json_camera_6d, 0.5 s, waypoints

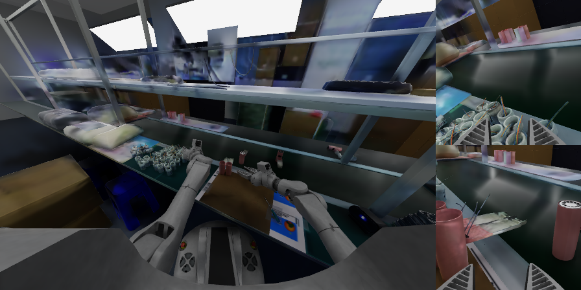R 158 164 790, -52 -10 85, 84 -26 48, 51. L -214 26 844, -45 -20 87, 86 16 48, 37. Base. Camera 584, 1 -87 -50
{"right": {"position": [0.158, 0.164, 0.790], "rotation": [-0.177, -0.959, -0.219, 0.838, -0.264, 0.478], "gripper": 0.051}, "left": {"position": [-0.214, 0.026, 0.844], "rotation": [0.237, -0.966, -0.104, 0.863, 0.160, 0.479], "gripper": 0.037}, "base": [0.000, 0.000, 0.000]}

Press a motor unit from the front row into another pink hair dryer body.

{"right": {"position": [0.111, 0.186, 0.759], "rotation": [-0.219, -0.946, -0.237, 0.750, -0.319, 0.579], "gripper": 0.053}, "left": {"position": [-0.248, 0.089, 0.832], "rotation": [-0.182, -0.956, -0.231, 0.757, -0.287, 0.587], "gripper": 0.038}, "base": [0.000, 0.000, 0.000]}
